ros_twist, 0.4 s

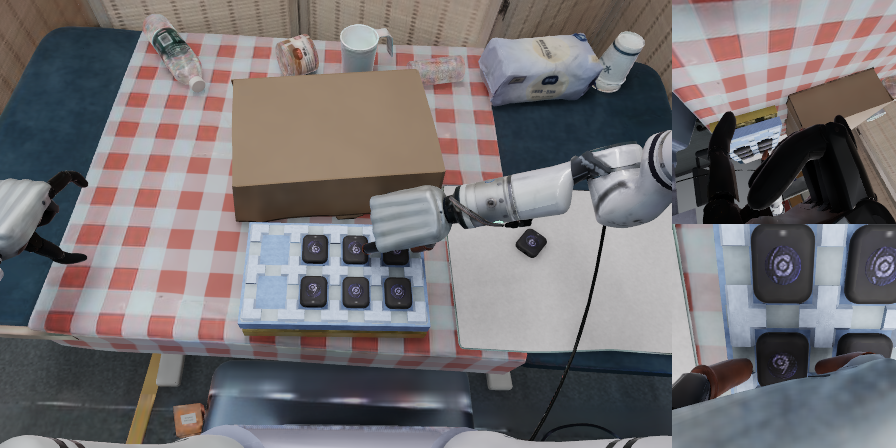R 345 -92 81, 1 0 -100, 0 100 0, 47, tips -5 88 130, -13 126 157, -17 76 90, -33 82 79, -47 83 64. L 353 380 132, 31 -66 -68, 94 9 34, 98, tips 32 70 140, 41 157 143, 33 86 79, 49 84 69, 60 88 52. Camera 13 15 723, 50 -2 -87, 0 -100 2

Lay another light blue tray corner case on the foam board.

right_twist: {linear: {x: -0.001, y: 0.000, z: -0.017}, angular: {x: 0.00, y: 0.01, z: 0.00}}
right_gripper: {position: 0.020}
right_thumb: {thumb_x: 0.001, thumb_y: 0.005, thumb_z: -0.007}
right_index: {index_x: -0.001, index_y: -0.008, index_z: -0.001}
right_middle: {middle_x: 0.000, middle_y: 0.000, middle_z: 0.000}
right_ring: {ring_x: 0.000, ring_y: 0.000, ring_z: 0.000}
right_little: {little_x: 0.000, little_y: 0.000, little_z: 0.000}
left_twist: {linear: {x: 0.000, y: 0.000, z: 0.000}, angular: {x: 0.00, y: 0.00, z: 0.00}}
left_gripper: {position: 0.098}
left_thumb: {thumb_x: 0.000, thumb_y: 0.000, thumb_z: 0.000}
left_index: {index_x: 0.000, index_y: 0.000, index_z: 0.000}
left_middle: {middle_x: 0.000, middle_y: 0.000, middle_z: 0.000}
left_ring: {ring_x: 0.000, ring_y: 0.000, ring_z: 0.000}
left_little: {little_x: 0.000, little_y: 0.000, little_z: 0.000}
